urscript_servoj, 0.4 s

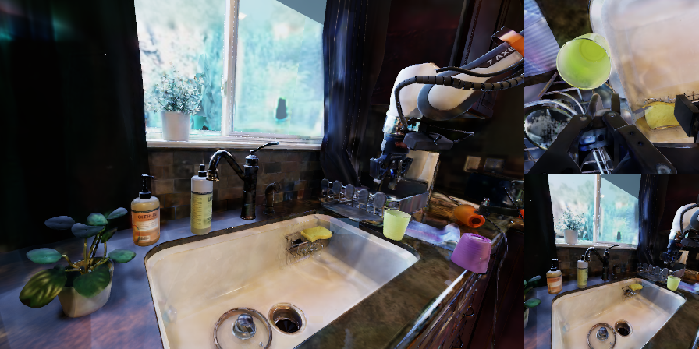R joints 36 -23 -44 -146 -29 134 25, 447 -85 180, 10 -10 -99, 24 97 -8, 55. Camera 122 604 324, 81 -54 -20, -54 -84 7
servoj([0.6198, -0.3928, -0.7760, -2.5553, -0.5112, 2.3379, 0.4353])
rq_move(95)

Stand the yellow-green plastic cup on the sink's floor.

servoj([0.5821, -0.4386, -0.7980, -2.5629, -0.5319, 2.2874, 0.3828])
rq_move(96)
